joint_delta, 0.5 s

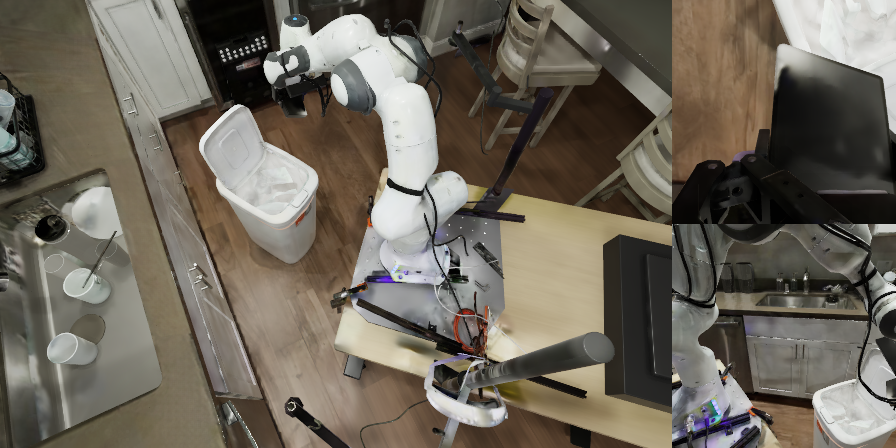R joints -47 29 5 -106 6 141 -1, 511 -435 -38, 14 0 -99, 69 72 10, 78. Camera 71 500 1046, 12 -42 -90, -96 -28 0

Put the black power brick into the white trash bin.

R644652476469459701448460
